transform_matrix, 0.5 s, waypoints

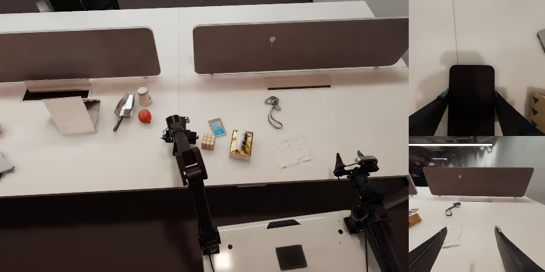R 249 -312 173, 100 -3 -2, -3 -100 -1, 88. L 521 374 13, 47 -9 -88, -20 -98 -1, 78. Camera -180 345 1149, 52 -6 -85, -13 -99 0
right matrix: 0.023 -0.030 0.999 0.249 -0.006 -1.000 -0.029 -0.312 1.000 -0.005 -0.023 0.173; gripper: 0.088
left matrix: 0.860 -0.200 0.470 0.521 -0.178 -0.980 -0.091 0.374 0.479 -0.006 -0.878 0.013; gripper: 0.078

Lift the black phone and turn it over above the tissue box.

right matrix: 0.109 0.028 0.994 0.259 -0.075 -0.996 0.037 -0.287 0.991 -0.079 -0.106 0.179
left matrix: 0.866 -0.189 0.462 0.509 -0.159 -0.982 -0.103 0.369 0.473 0.016 -0.881 0.047; gripper: 0.036
